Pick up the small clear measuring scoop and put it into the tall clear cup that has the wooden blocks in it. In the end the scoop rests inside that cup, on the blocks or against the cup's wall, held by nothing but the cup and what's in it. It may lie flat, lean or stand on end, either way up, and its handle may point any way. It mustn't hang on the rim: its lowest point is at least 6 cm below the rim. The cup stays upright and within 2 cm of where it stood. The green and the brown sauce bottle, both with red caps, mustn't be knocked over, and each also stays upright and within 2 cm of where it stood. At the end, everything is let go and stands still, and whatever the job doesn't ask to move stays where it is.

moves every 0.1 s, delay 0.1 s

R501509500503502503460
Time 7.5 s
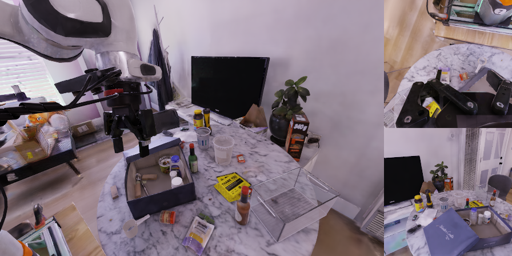C529 R459556320499594465413516546088e378465261

R502519501505504506460
R504533502509507511460
R506544504512508515460
R506537504510507513465
R507539504511508513474
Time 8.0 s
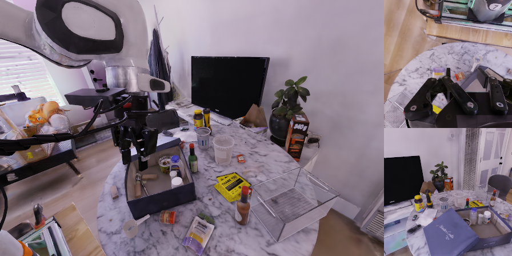C529 R459564320488595472415505552051e381464263

R507541506512508514483
R506532505511507511493
R508536504511507512500
R508539505512508513500
R507532505511507511500
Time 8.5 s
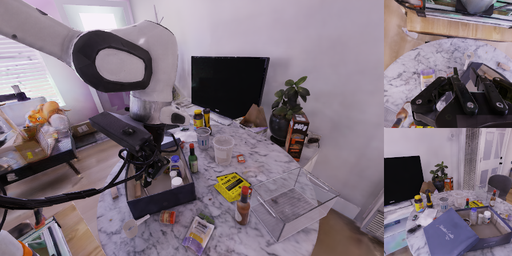C529 R461578321470594487422483560030e392462269

R509537504511508512500
R510540504512508513500
R509532505510507510500
R512536504510507511500
R513539505511508512500
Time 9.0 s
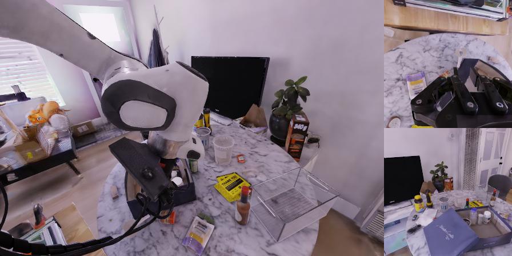C529 R461592321455589502432464564030e404462278

R513532505510507510500
R514537504510507511500
R513542505510507511500
R511538506509507510500
R507542506508506510500
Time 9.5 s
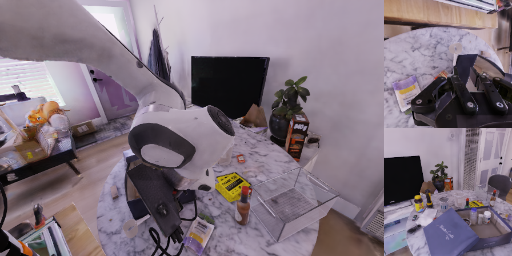C529 R462604323444581518444447564030e418465289

R502544508508506509500
R499543510508505509500
R500533508506504507500
R498527509505502504500
R497521511504502503500
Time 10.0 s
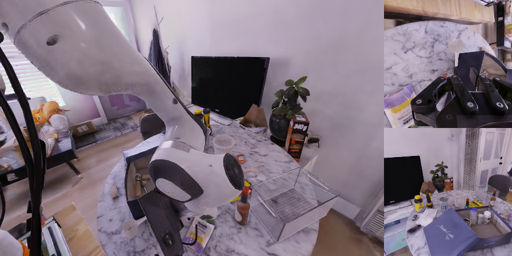C529 R460619324437573526454438563030e431472300

R496517512504502501500
R496514511503502500500
R498513509503502500500
R499511507503501499500
R500511506503501499500
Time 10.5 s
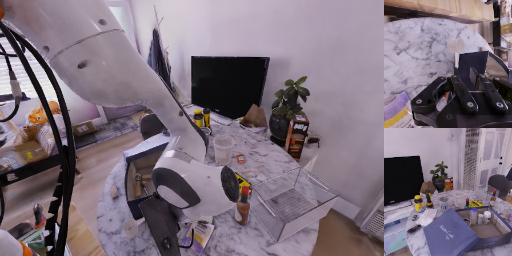C529 R456624327435571528456435562030e435475304

R500510505502502499500
R500510505502502499500
R500510505502502499500
R501507505502502499500
R502505504502502498500
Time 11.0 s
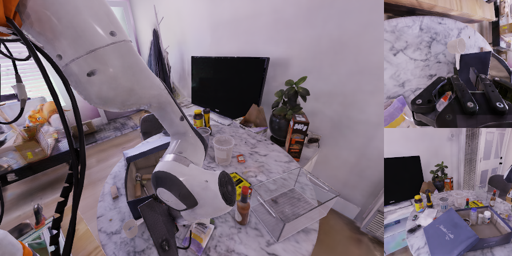C529 R455627328435570528457435562030e436477306

R504503503502502498500
R504502503502501498500
R504502503502501498500
R504502503502501498500
R503501503
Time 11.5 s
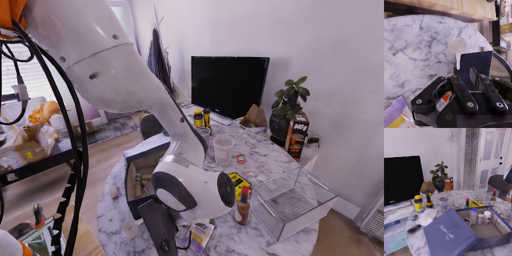C529 R455627328435571529456435562030e437477306

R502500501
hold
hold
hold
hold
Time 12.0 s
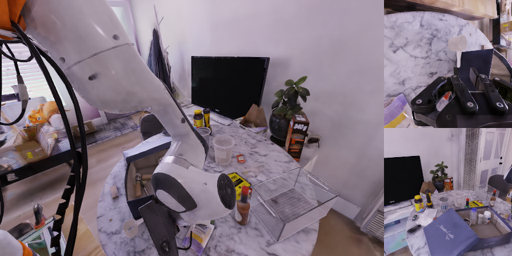C529 R456628328436571530456435562030e437478306

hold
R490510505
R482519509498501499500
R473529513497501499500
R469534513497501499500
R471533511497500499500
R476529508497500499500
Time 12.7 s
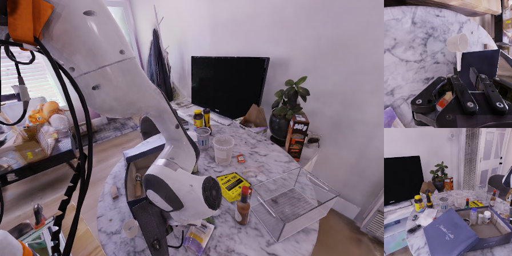C529 R448636333438572531457436564030e438480309

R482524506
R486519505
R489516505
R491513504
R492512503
